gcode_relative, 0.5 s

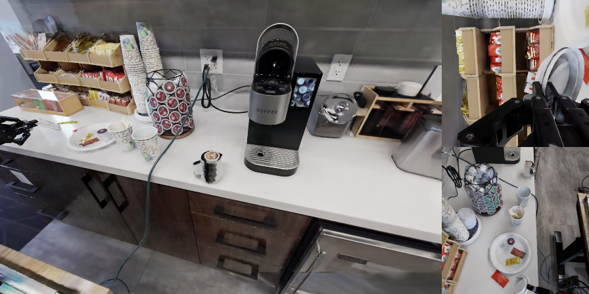R 465 353 109, 96 -28 -2, -1 3 -100, 10. Camera 68 -581 473, 76 24 -60, 29 -96 -1

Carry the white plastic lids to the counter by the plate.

G91 G1 X-0.1 Y1.0 Z-13.2 A-0.3 B-0.6 C0.1 S9.8
